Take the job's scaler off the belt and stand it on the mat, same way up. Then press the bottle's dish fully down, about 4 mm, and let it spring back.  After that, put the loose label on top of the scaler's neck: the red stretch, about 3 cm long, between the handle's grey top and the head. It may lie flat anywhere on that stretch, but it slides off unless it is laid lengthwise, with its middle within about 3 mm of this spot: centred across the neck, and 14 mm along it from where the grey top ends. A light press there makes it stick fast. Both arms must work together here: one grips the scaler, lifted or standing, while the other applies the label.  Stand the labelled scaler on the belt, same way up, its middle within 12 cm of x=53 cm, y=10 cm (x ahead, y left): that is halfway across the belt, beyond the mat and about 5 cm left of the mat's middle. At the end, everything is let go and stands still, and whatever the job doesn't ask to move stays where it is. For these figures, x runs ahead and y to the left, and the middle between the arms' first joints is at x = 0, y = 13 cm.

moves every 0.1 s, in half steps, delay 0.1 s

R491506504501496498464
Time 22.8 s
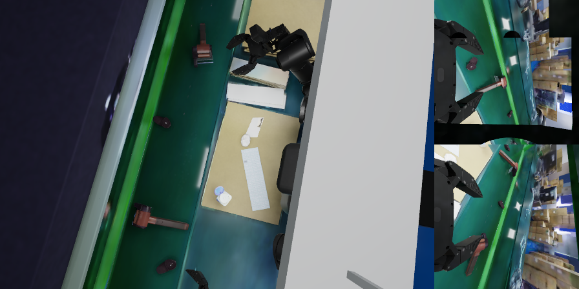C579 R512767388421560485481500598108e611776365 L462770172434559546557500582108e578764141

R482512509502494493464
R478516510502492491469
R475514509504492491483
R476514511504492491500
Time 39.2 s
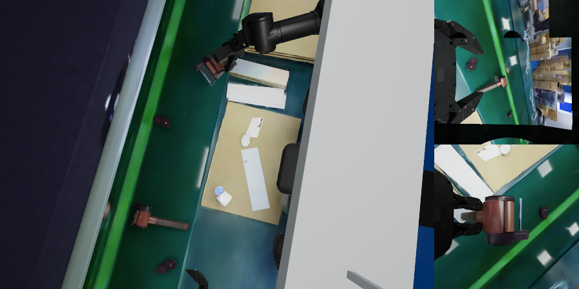C579 R509792395470595496443486581031e608709391 L462770172434559546557500582108e578764141

R514496476496510501490e509484496
R517496477498510501490
R517496477498510501490
R514496476496510499490
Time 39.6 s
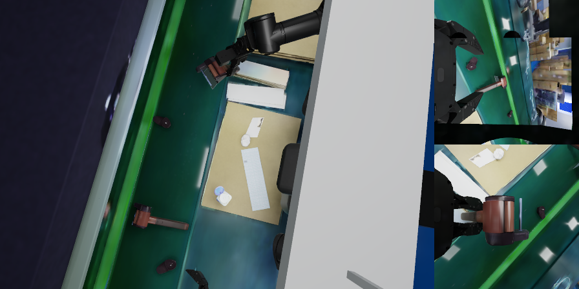C579 R512791389469595496450488586031e610707390 L462770172434559546557500582108e578764141

R514496476496510499490
R511496479498508501490
R513498478498508501490
R515500477498508499490
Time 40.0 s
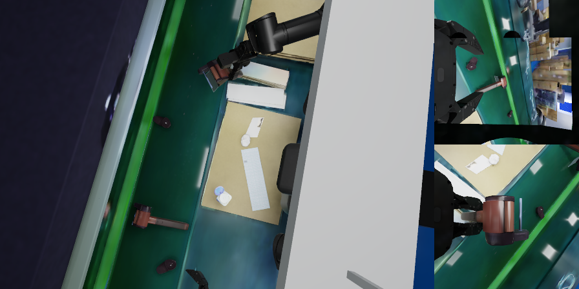C579 R515790385469595496457490589031e611707390 L462770172434559546557500582108e578764141

R517500477498508499490
R514498476498510499490
R516500475499510498490
R514498474498508499490
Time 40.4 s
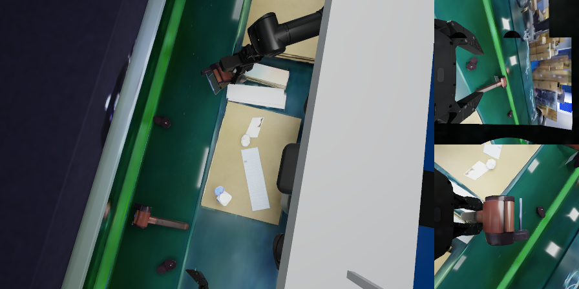C579 R519790380470595497463491593031e612707390 L462770172434559546557500582108e578764141

R513498472498508499490
R509500485
R510502483498504499490
R513502478497508497490
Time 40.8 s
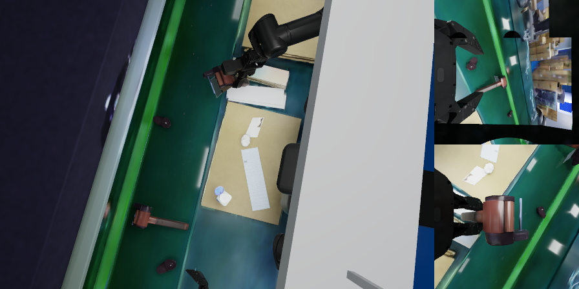C579 R521790376471596497468493594031e612707390 L462770172434559546557500582108e578764141

R516504475499510496490
R516504475499508496490
R516506473499508496490
R516504475499508496490
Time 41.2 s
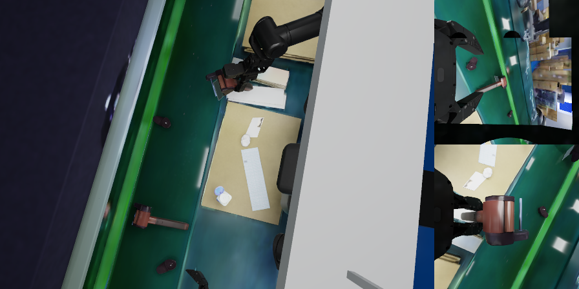C579 R524791372473596499474494596031e612707390 L462770172434559546557500582108e578764141

R516506473497508495490e498486499
R510504483497506497490e498486499
R515506486499506496490
R518508481500508494490
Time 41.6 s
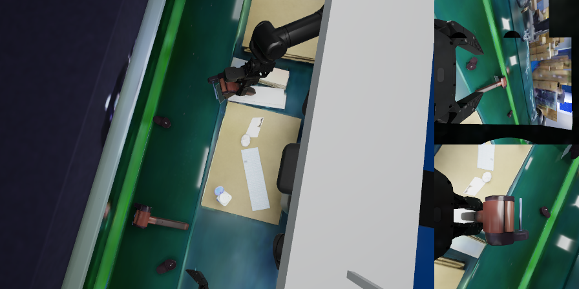C579 R527791367476597499480496598031e611705390 L462770172434559546557500582108e578764141

R519510476500508492490
R516510473498508494490
R518510473497508495490
R520510474498508492490
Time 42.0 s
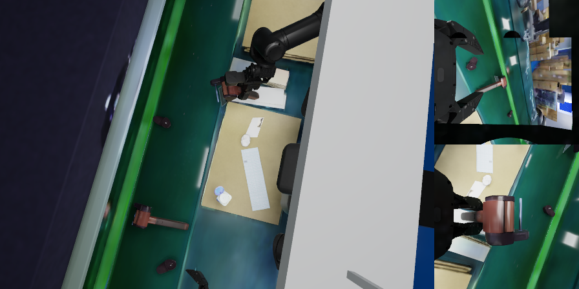C579 R530793362480598499486498599031e609705390 L462770172434559546557500582108e578764141

R518508481500508492490
R516510475498506492490
R518512475498506492490
R520514472498508492490
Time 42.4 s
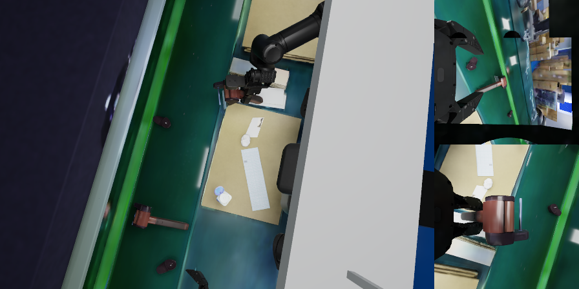C579 R533794359485599501491498600031e608705390 L462770172434559546557500582108e578764141

R520514474497508490490
R520512474497506490490
R518512475498508492490
R513510480498506494490
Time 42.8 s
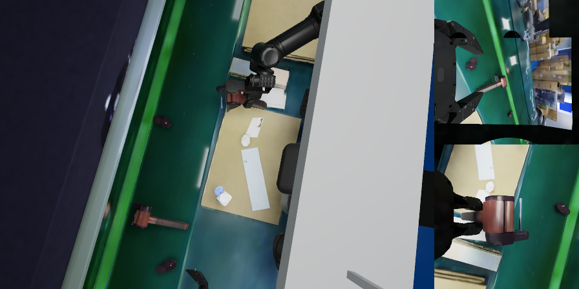C579 R537796354491600501498499600031e605707391 L462770172434559546557500582108e578764141

R515512479498504492490
R517514477497506490490
R520518474497506488490
R519518476497506490490
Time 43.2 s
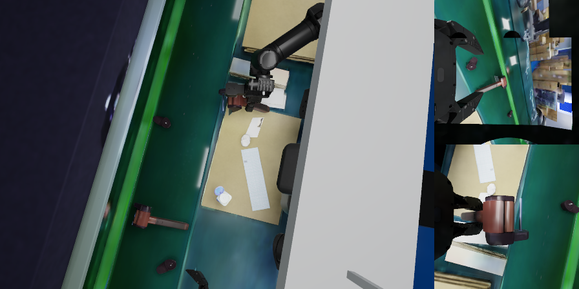C579 R540799351497600501503499600031e603710392 L462770172434559546557500582108e578764141

R517516477497506490490
R519514478497506490490
R515512479496504493490
R514512484498504492490
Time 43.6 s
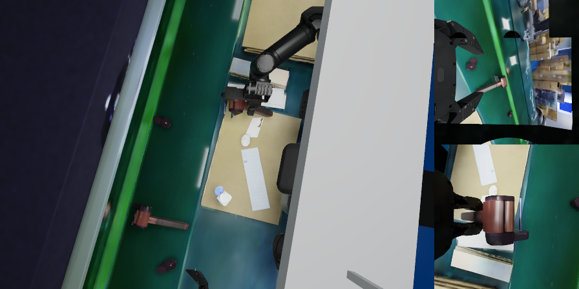C579 R543801347502600499507500600031e601714392 L462770172434559546557500582108e578764141

R512512484498504492490
R512514484498502494490
R511512489498502494490
R511510489498502494490
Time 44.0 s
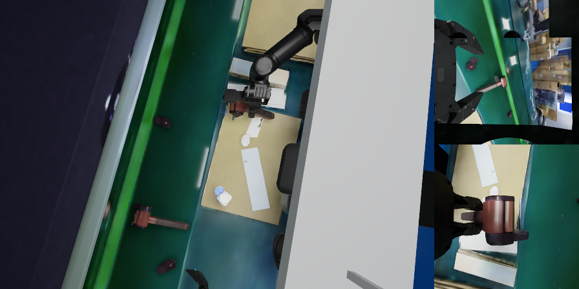C579 R544803345506600499509500600031e600717393 L462770172434559546557500582108e578764141

R510510489498504494490
R510510489498502494490
R510510489
R508508492499502496490
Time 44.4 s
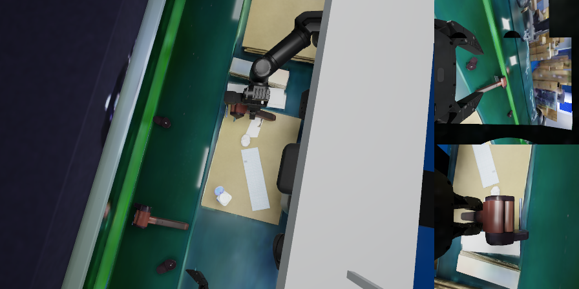C579 R546804344509600499511500599031e599719393 L462770172434559546557500582108e578764141

R508506492
R508506490497502497490
R508508492
R508508492498502494490
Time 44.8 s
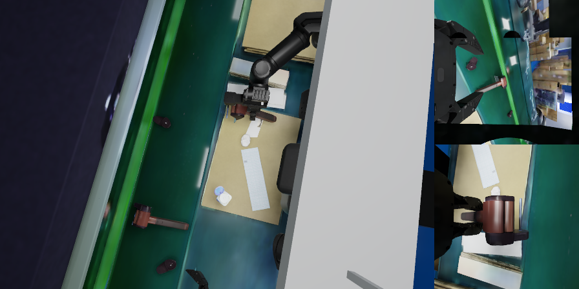C579 R546805343510599498513501599031e598720393 L462770172434559546557500582108e578764141

R508508492
R506508490
R507506494499502496490
R508506492
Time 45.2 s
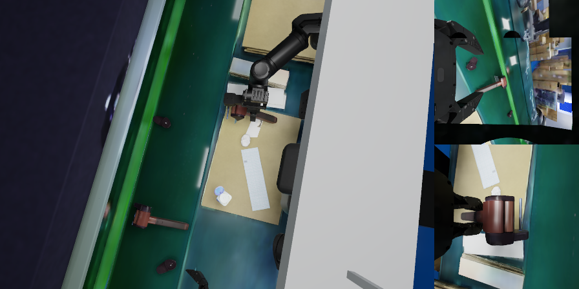C579 R547806342512599498514500599031e597722393 L462770172434559546557500582108e578764141

R508506492499502496490
R508506492
R506506492
R507504494
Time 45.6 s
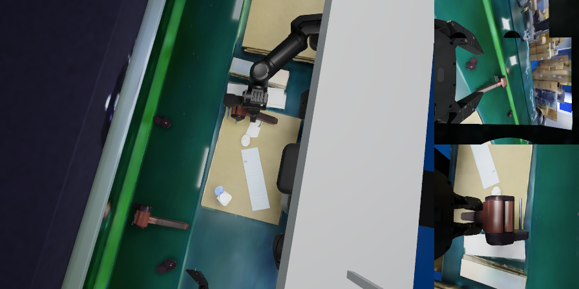C579 R548807341513599498515500599031e597723393 L462770172434559546557500582108e578764141

R505502497
R503502497
R503502497
R503502497
R503502497
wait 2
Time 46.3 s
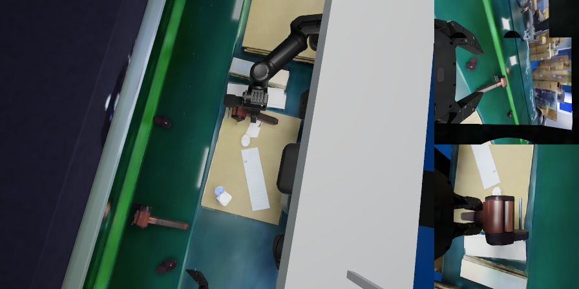C579 R548807341514599498515500599031e597724393 L462770172434559546557500582108e578764141

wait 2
R503506497499502496490
R507514496498502494490
R507516494498504494490
R507514496
R507514496499502496490
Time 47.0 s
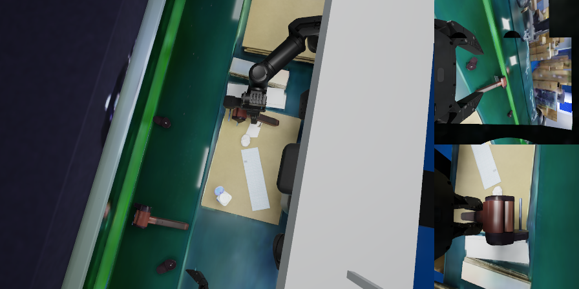C579 R549810340517599497517500599031e596726393 L462770172434559546557500582108e578764141

R507512496
R505512497499502496490
R501506498
R501506498
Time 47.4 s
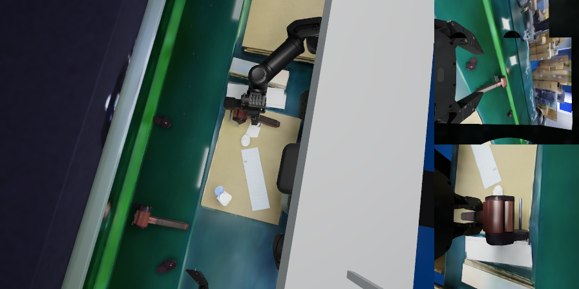C579 R551812339519598496517500598031e596728393 L462770172434559546557500582108e578764141

R502508499499502498490
R502510499
R502508499
R501508498499502498490
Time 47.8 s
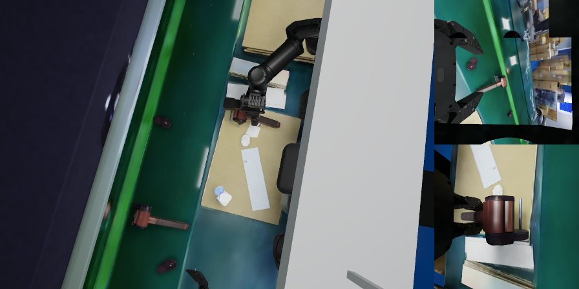C579 R551813339520598496518500598031e595729392 L462770172434559546557500582108e578764141

R501508498
R502506499
R502506499
R500506500499502498490
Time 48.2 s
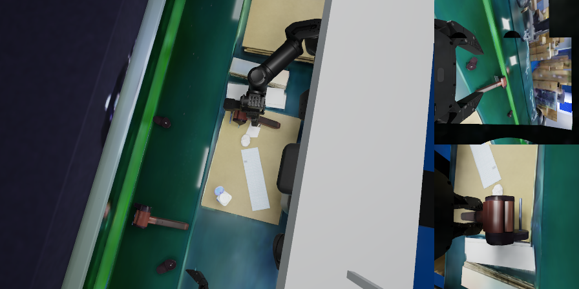C579 R551815338521598496519500598031e595730392 L462770172434559546557500582108e578764141

R500506500
R500506500
R500508500
R500508500
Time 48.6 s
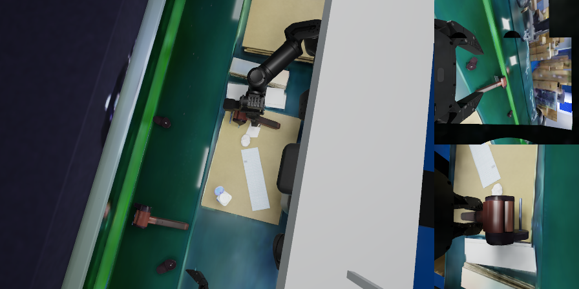C579 R551816338521598496519500598031e595731392 L462770172434559546557500582108e578764141

R500508500
R500504500500500500532
R500504500500500500532
R501504502500500500529
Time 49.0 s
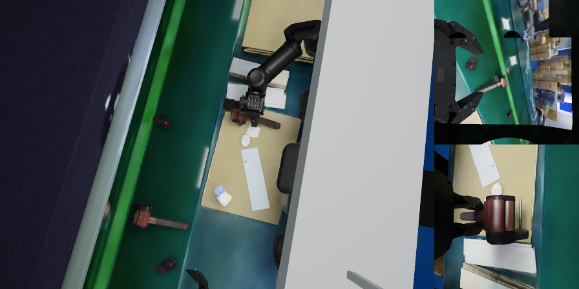C579 R551817338521598496519500598049e595732392 L462770172434559546557500582108e578764141

R501502502500500500513
hold
hold
hold
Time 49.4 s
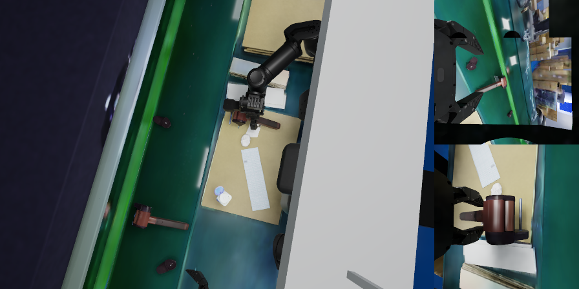C579 R551817338521598496519500598062e595731392 L462770172434559546557500582108e578764141

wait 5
R499488498501498502514
R499478496499496504514
R496470493499494504511
R495468495499494504505
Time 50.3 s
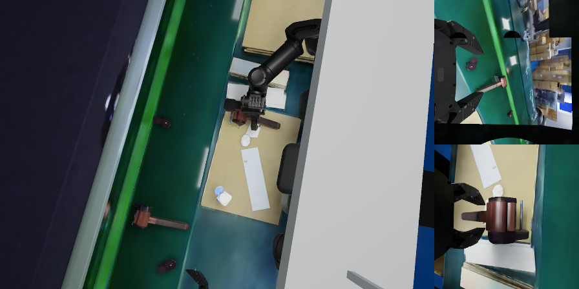C579 R552813338520598496517501599074e596729392 L462770172434559546557500582108e578764141

R494468493498494507500
R495470495498496507500
R497470495500496506500
R497478497499496504500
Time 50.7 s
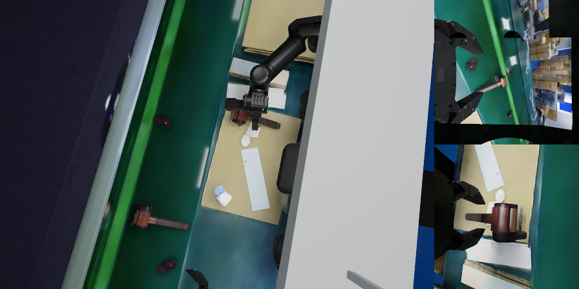C579 R551808337517598495514503599076e596726393 L462770172434559546557500582108e578764141

R492480492498492507500
R486478487496490509500
R483474484496490509500
R483474484496488509500
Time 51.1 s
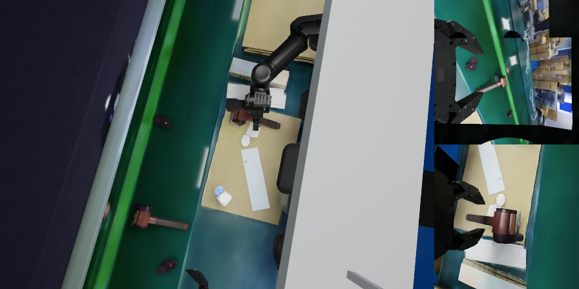C579 R549804335512599494508505600076e597724393 L462770172434559546557500582108e578764141

R483476482497488511500
R488484487498492509500
R488488485496492507500
R485486481496490507500
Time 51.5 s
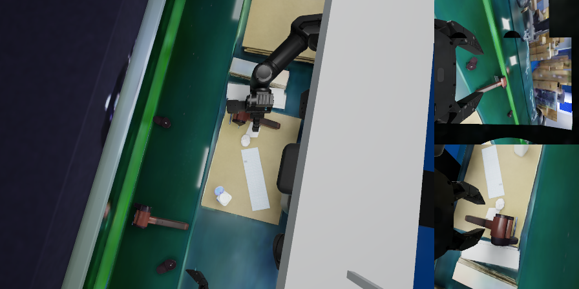C579 R547800332507599492501508600076e596724393 L462770172434559546557500582108e578764141

R480484478496490509500
R481486476494488510500
R482486480494490510500
R485488481496492509500
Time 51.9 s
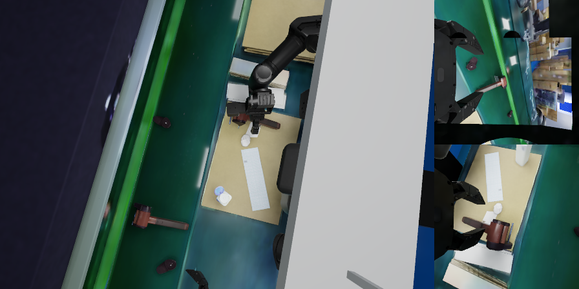C579 R544798328502599489493511599076e594726393 L462770172434559546557500582108e578764141

R485490483498492507500
R487492483497492505500
R487494483497494505500
R488494487497496505500
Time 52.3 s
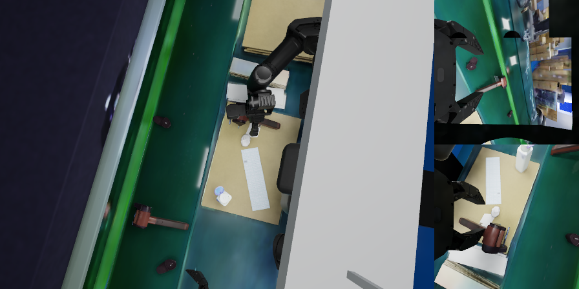C579 R541797326499599488488512599076e592729393 L462770172434559546557500582108e578764141

R491494488497496505500
R491494488499496504500
R491496488499494502500
R493496487497496503500e490496501
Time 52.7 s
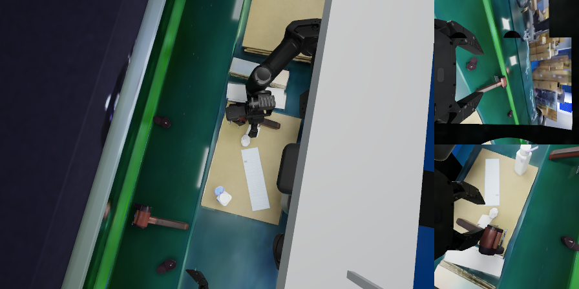C579 R540796324497599487485512598076e591730392 L462770172434559546557500582108e578764141

R493496489e492490502
R493494496501498504500
R494496493
R496498493499496502500
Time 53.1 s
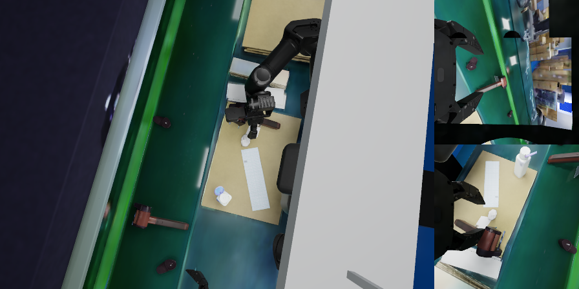C579 R539795322496599486484513598076e590730392 L462770172434559546557500582108e578764141

R496498491
R494496491499496502500
R494496491
R494496493e494492502
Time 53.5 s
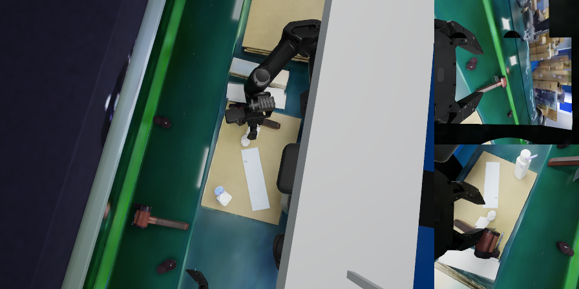C579 R538795321495599485481513597076e588731392 L462770172434559546557500582108e578764141

R494496491499498502500e494490502
R491496496
R495496495499496502500
R497498495
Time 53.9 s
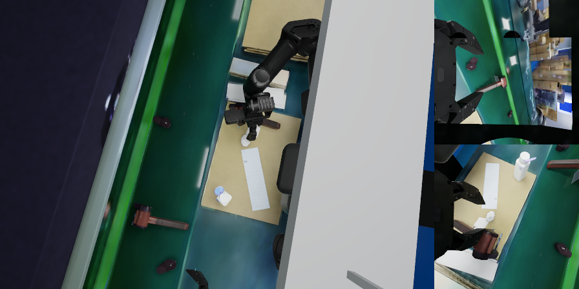C579 R537795320494599484479514597076e587730392 L462770172434559546557500582108e578764141

R497498497
R497498497
R497498497
R497498497
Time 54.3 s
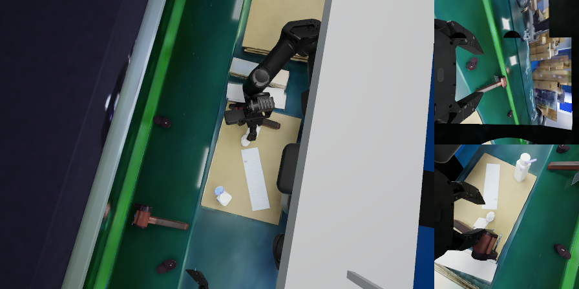C579 R537795320494599484479514597076e587731392 L462770172434559546557500582108e578764141

hold
hold
R494500493499500502500e496504499
R478502473496498507500e478516495
R459502445492496510500e451530488
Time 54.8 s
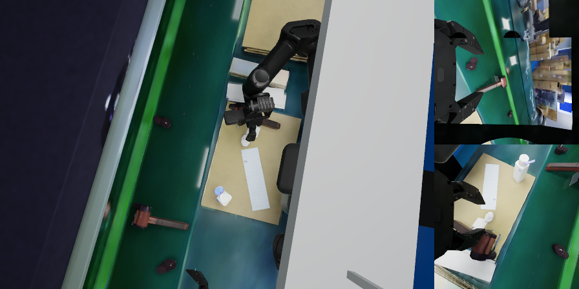C579 R534795318491598483479515597076e583733391 L462770172434559546557500582108e578764141

R442500414490492515500e424542479
R428496393489488520500e403542468
R428488370487484522500e384536454
R431480355490480525500e372524439
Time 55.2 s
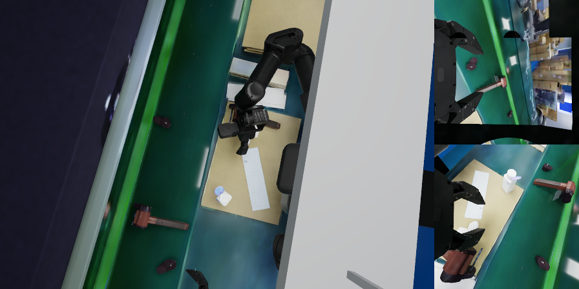C579 R520794297479594474470519593076e566739384 L462770172434559546557500582108e578764141

R441474346493476527500e366506424
R455470344497474530500e370486414
R471472352500474531500e380470406
R487476365502472531500e396460405
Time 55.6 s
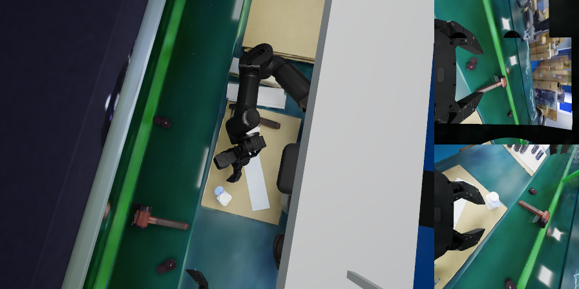C579 R510789269466588467454515587076e544740371 L462770172434559546557500582108e578764141

R497484385505474528500e416454408
R505490408506478523500e435456420
R507494434505484517500e457464439
R504498462503490512500e476476463
